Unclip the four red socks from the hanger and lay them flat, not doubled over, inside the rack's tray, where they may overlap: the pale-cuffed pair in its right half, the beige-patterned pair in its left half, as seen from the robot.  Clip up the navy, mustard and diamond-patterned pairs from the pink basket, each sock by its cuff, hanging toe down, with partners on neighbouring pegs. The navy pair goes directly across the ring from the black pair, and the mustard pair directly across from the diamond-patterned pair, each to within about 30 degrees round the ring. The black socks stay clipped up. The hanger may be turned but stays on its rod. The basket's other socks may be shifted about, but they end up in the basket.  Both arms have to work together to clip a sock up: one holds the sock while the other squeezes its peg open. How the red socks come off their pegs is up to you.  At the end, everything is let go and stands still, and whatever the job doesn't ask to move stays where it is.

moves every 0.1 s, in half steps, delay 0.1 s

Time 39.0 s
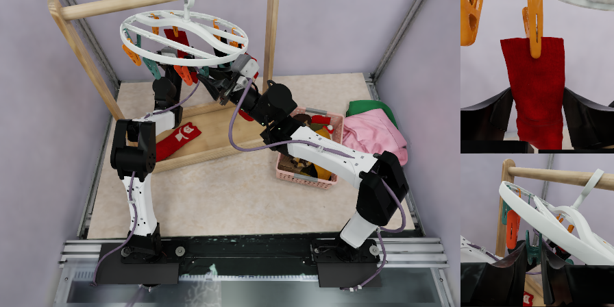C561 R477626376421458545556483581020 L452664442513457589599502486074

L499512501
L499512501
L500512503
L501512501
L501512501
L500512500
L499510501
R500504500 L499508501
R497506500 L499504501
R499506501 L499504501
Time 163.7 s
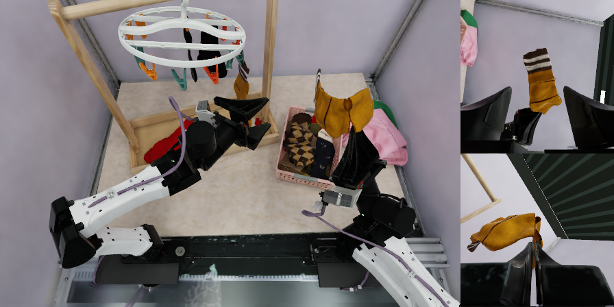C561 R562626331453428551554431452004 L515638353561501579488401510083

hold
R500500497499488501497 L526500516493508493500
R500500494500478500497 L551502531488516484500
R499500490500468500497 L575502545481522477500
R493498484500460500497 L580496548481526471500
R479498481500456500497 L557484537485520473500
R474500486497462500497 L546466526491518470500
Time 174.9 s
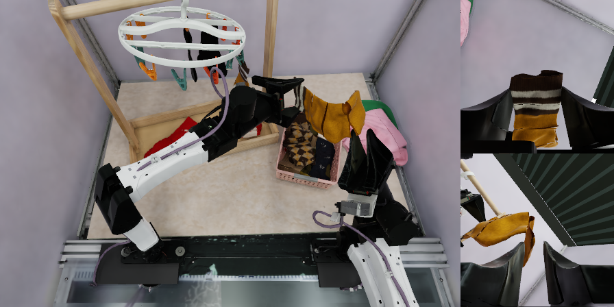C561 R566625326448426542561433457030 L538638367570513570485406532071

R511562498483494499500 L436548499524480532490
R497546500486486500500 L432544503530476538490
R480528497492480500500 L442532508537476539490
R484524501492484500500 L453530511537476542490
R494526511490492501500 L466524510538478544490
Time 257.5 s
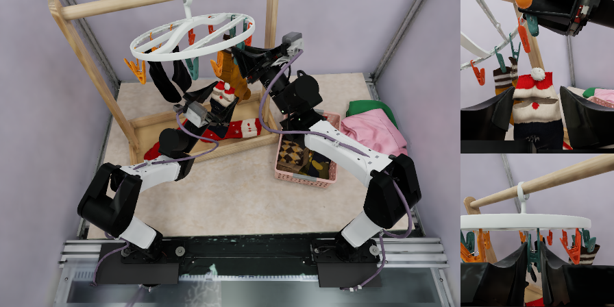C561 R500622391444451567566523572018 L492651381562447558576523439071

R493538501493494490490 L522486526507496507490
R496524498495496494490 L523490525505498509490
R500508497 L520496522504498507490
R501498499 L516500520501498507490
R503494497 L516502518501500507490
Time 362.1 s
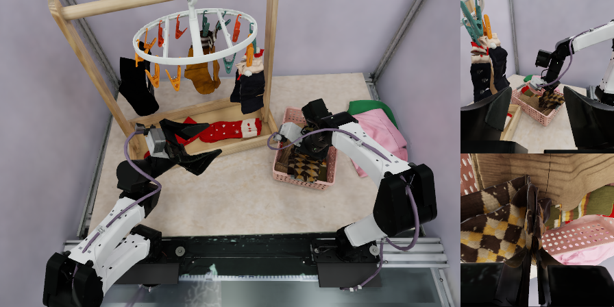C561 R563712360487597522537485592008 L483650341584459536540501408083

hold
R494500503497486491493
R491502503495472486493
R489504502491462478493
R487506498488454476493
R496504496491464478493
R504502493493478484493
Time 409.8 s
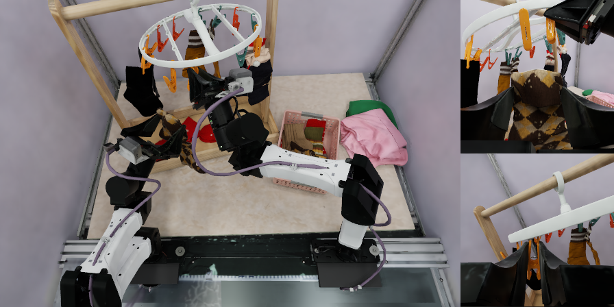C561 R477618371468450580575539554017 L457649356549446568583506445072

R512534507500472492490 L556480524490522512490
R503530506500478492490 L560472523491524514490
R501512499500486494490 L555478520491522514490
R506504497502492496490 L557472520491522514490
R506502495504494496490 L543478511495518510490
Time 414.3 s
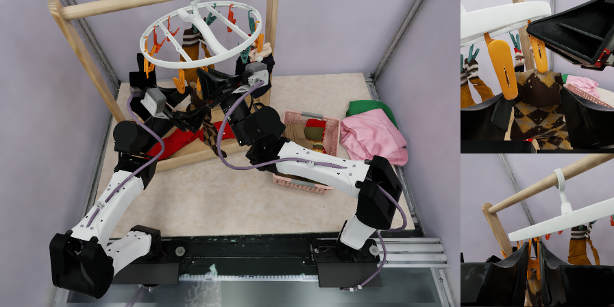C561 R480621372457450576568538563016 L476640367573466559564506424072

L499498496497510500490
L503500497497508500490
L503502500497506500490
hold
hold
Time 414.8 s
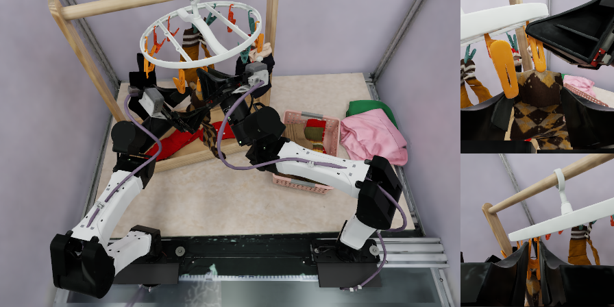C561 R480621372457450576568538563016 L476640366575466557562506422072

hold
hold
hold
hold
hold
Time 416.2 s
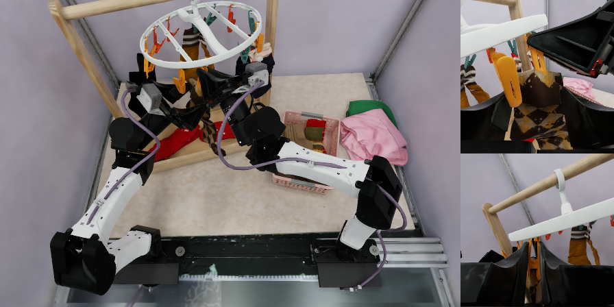C561 R480621372457450576568538563016 L476636366576464555561507421072

L511490512493498501490
L508504509491498503490
R496506501 L505510509493496501490
R496506501 L501510510493496501490
R496506501 L501510510493496501490
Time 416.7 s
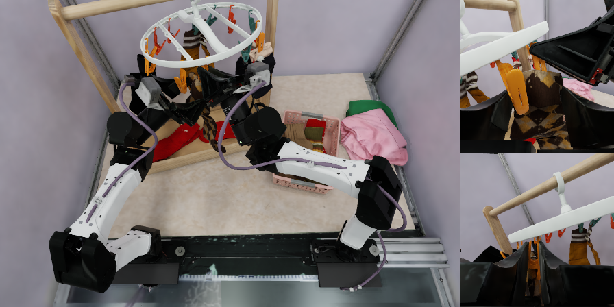C561 R481620372459449575567539563016 L476633367576465554560507420072

R496506501 L501510510493496501490
R496506501 L503510509494496500490
R496506501 L501510510494496500490
R497506500 L500510508
R496506498 L500510506
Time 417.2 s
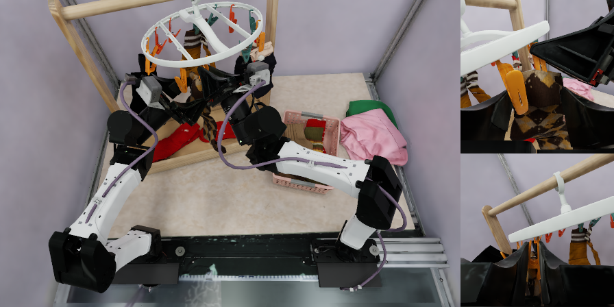C561 R481620373459450576568538563016 L477633367576466555560506421072

R496504498 L500508506
R496502496 L500506506
R496502496 L498506504
R496502496 L500504503
R496500496 L500504503
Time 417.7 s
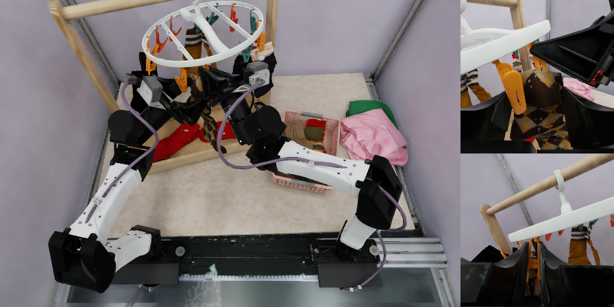C561 R481620373458450576569538562016 L477634368576466556561505421072

R496500496 L500504503
R496500496 L500504503
R496500496 L500504503
R496500496
R497500497
R497500497
R497500497
R497500497
R497500497 L503500503
R497500497 L505498506
R497500497 L505498506
R497500497 L505498506
R496500496 L504498504
R495500494 L503498503
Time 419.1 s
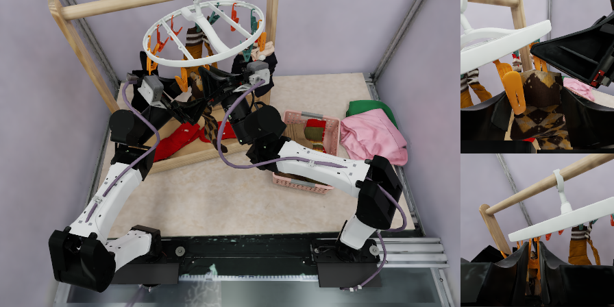C561 R481621373459450576569538562016 L477634368575466557561505421072

R495500494 L503498503
R496500493 L503498503
R496500493 L503498503
R496500493 L503498503
R495500494 L503498503
R496498493
R496498493 L503498503
R496498493 L503498503
R496498493 L501498501
R495498491501496501514
R492496488501496501511 L501498501
R491494487501496501524 L501496501
R495492491501500501513 L501494499
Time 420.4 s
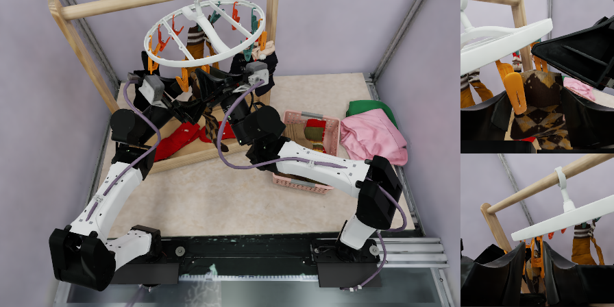C561 R480621373457451576568538563029 L477634369575467557562504422072

R496492493503500500509 L502492496
R501490499 L503492494
R501490499 L503492494
R501490499 L502492493
R501496499 L502498493
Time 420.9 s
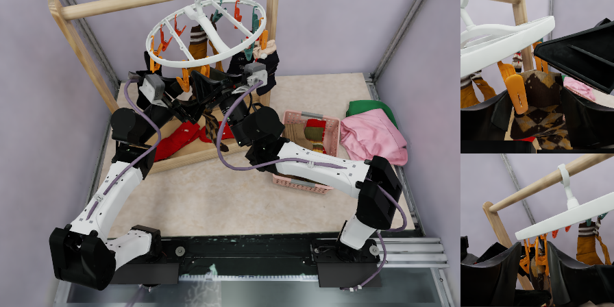C561 R479621372456451576567539563040 L477635370575467558562504422072

R501502499 L502504493
R501508499 L502510493
R501514499 L502516493
R501514499 L502516493
R501516499 L503518494
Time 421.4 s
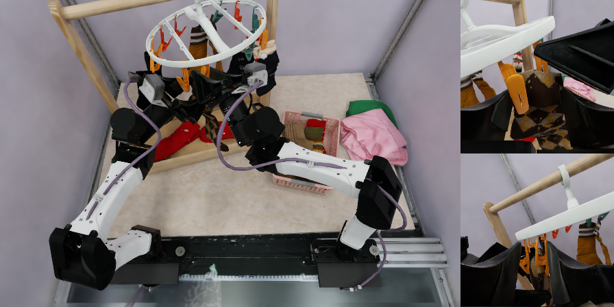C561 R479621372457451575567539564040 L477634370575467557562504422072

R501516501 L503518494
R501516501 L503518494
R501516501 L503520494
R501516501 L502520496
R501514501 L502518496
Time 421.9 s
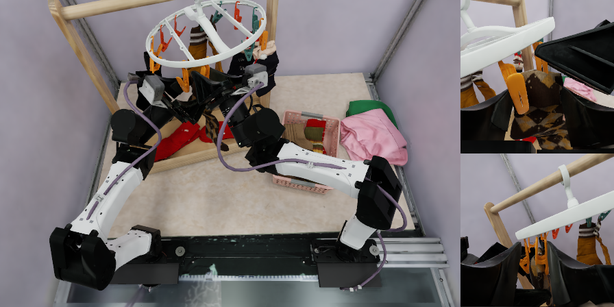C561 R479622371457450575567539564040 L477635369575466557562505422072

R501506501 L503510494
L503506494
R503498503 L503504494
R503498503 L504504496
R503498503 L503504497
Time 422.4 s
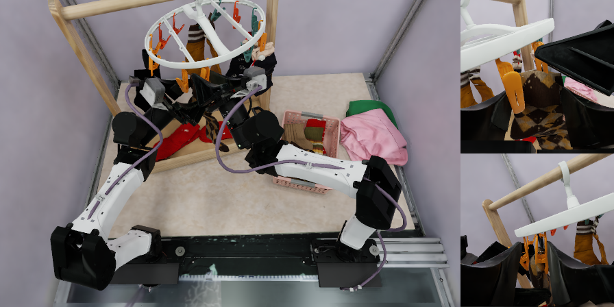C561 R479623371456451575568537564040 L477636369574466557563505422072

R503498503 L503504497
R503498503 L503504497
R503498503 L503504497
R503498503 L503504497
R503498503 L503504497
L501502499
L503504497
L503502497
L501504499
hold
R503498503
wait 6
R500500500500500503510 L501502499500502500514
R499504499500500503510 L501500499500500500513
R511512479499502501508 L500500500500500500511
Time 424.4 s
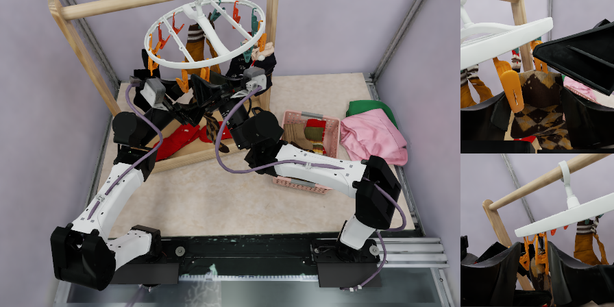C561 R478624371456450575567538564049 L478638368577468555560504420084

R530520461 L493488504503494497500
R548526449 L475502494507492496500
R560524441500506500500 L458518482507490496500
R574530459488512493508 L465528456509498492500
R595528482476520486508 L475520436510508490500
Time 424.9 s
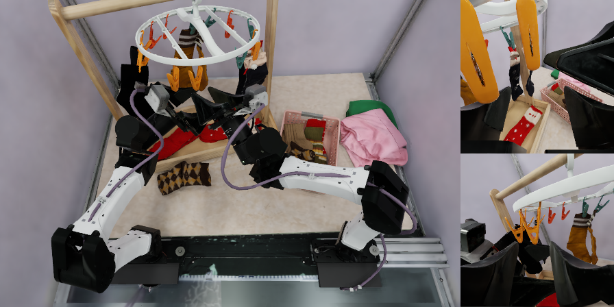C561 R480632361451453573564537567052 L476646366577472557560501420085

R591512500479524489506 L491494443515510489500
R589520507474524486507 L508484435515518489500
R579544511468522481507 L518482431515522486500
R567570516464520473505 L525490427512524486500
R574576515461522470508 L531492419510528485500
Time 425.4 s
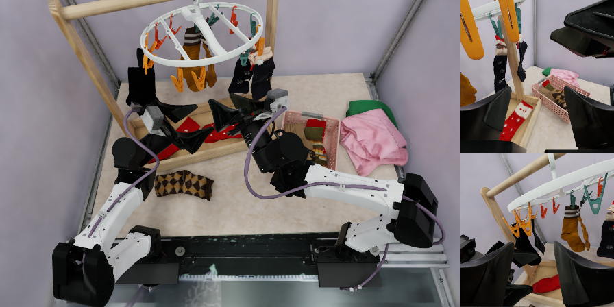C561 R493633358454465582571541557063 L478651355582467548550500414085

R584572514461524473508 L535490412510532485500
R583572515464524473506 L530488417512528486500
R594578516460524472507 L516484444510518488500
R599584515457526469507 L504478469510508490500
R586574513463524472505 L496476487509502492500
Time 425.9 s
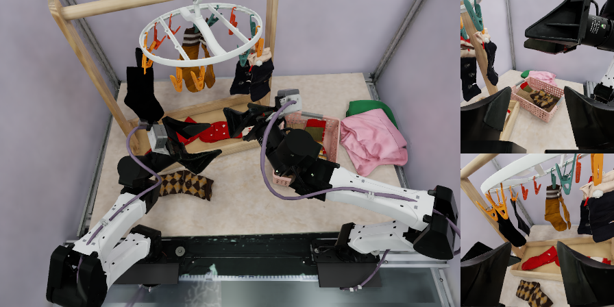C561 R503641358456487589579542546076 L483652342587462533535499406085

R590570509463524472508 L495480494507500493500
R595564507463524472507 L496484496506498495500
R587546509468524478506 L496486498506498495500
R597538505468524478500 L497490500
R600538502467524476500 L496492501
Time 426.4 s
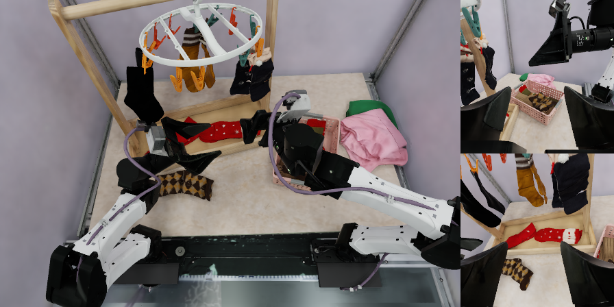C561 R514654358462513592588537531083 L483650341586460531534501406085

R589532502472522479500 L497496503
R595538499471520478500 L498498504
R595544493467520476500 L498500507
R586532496472518479500 L498500507
R592532496472520479500 L497500506
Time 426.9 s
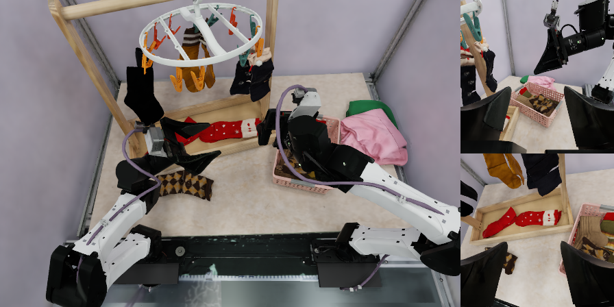C561 R526662358472533590593531518083 L483650341586459531535502406085

R594538492470518476500 L500500503
R582532494474516478500
R588534494471518478500
R588540492468516475500
R578534493474514478500
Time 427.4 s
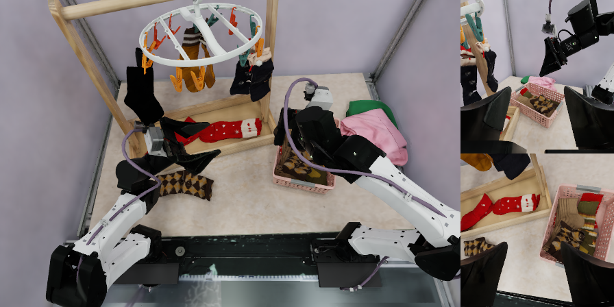C561 R538669357482552584597523506083 L483649341585458532535502406085

R582536491472516476500
R577530488475512477500
R577526491475512477500
R564516495484510480500
R557510493485508481500
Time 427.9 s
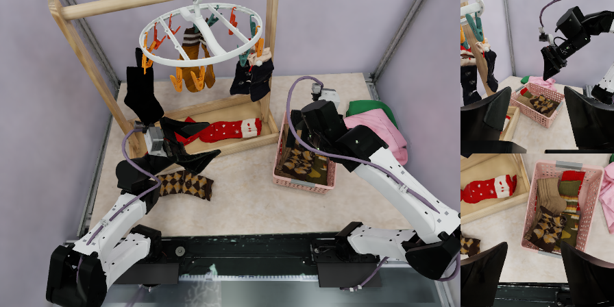C561 R549677356494568573599514495083 L483649341585458532535501406085

R551506493489506483500
R551502496489506483500
R551502499492508483500
R547500497493506484500
R544498497495506483500
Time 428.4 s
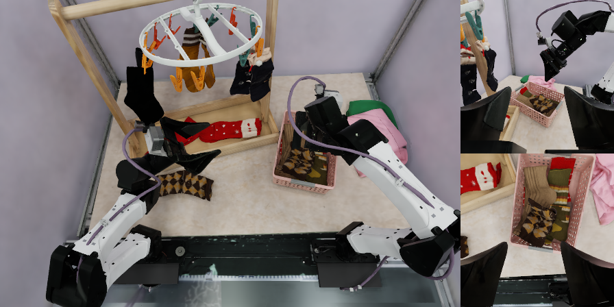C561 R554681355499575566599508492083 L483650341585459532535501406085

R544496497496506484500
R544496500495506483500
R541494500496504484500
R537490501499504487500
R533488500500504489500
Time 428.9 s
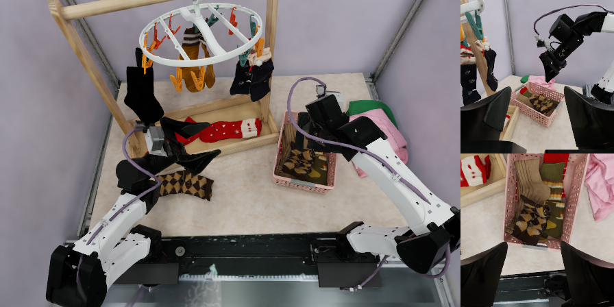C561 R556683355502578562599505490083 L483650341585459532535501406085

R530486500503504489500
R528484501503504489500
R528484501505504490500
R528484501505504490500
R525486501505504490500
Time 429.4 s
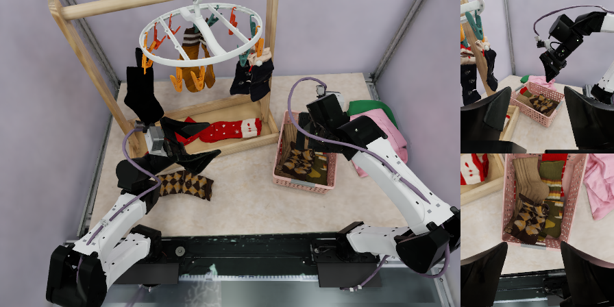C561 R557683355503579562599504491083 L483650341585459532535501406085

R523486501505504490500
R517488501504502493500
R511492500
R506496500
hold
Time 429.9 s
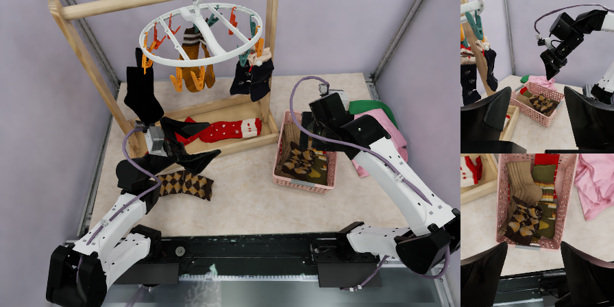C561 R560681355507577563599500490083 L483650341585459532535501406085

hold
R497504500
R497504500
R497502500
R497504500
R497504500
R497502500
R497502500
R497502500
R489524480499504501500 L489510500494494505500
R482544460499508501500 L479520501485490511500
R476564443499510501500 L470530500480484516500
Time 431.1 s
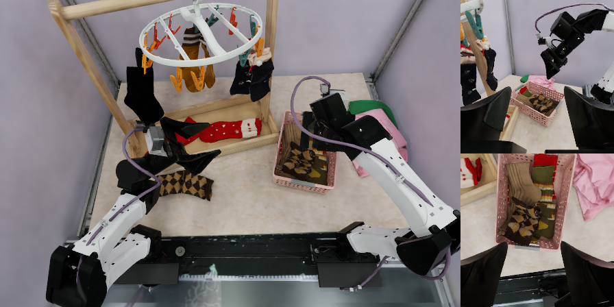C561 R560683353508578563599499489083 L482650341586460533536499407085

R482552454501512501500 L473530503481486515500
R486548458504516502492 L474542510477484516500
R484550460506520503492 L473552515471484519500
R481564447504520502494 L468556516470482520500
R486552458504518502500 L474548513473484517500
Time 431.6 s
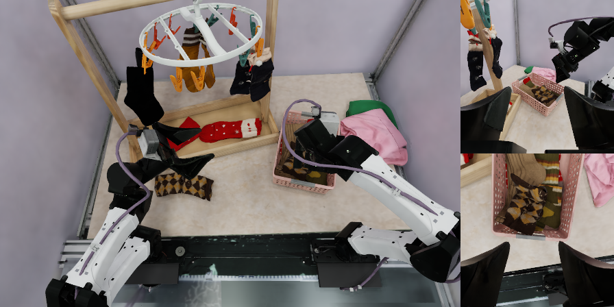C561 R554693342509578561599499487076 L477653340584471545545493411085

R490550460506520500494 L473546506475484518500
R493554457506522500494 L472548505474484519500
R490568446503522497495 L464552509471480519500
R497552459503518497500 L470544512477484516500
R508562476503518497500 L466552510473480517500
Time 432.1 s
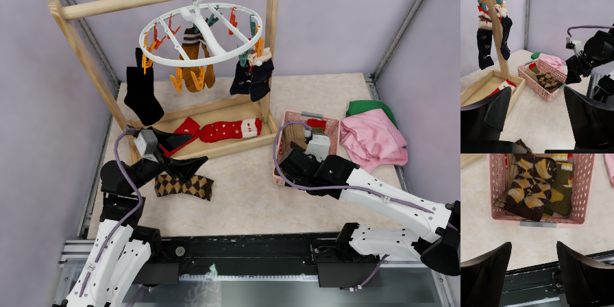C561 R550702334511578562598501482071 L473657339582482554552488416085

R513574488503516494500 L460556507468478522500
R513572491502512493500 L463548504474480519500
R506574500504506496500 L455552504470476523500
R502574511506504500500 L450562503465476524500
R509560527506504500500 L442572502458470528500
